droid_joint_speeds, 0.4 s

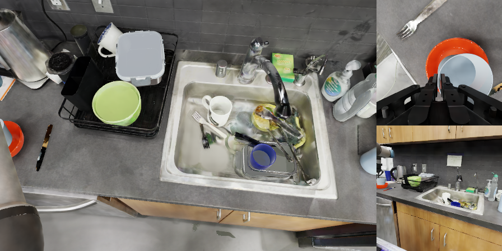R joints -147 -45 47 -90 -83 -15, 564 567 118, -9 7 -99, 74 -66 -12, 5. Camera 285 -57 753, 45 0 -89, 0 -100 0

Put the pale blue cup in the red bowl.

[0.01, 0.03, 0.16, -0.20, 0.00, 0.01, 1.00]
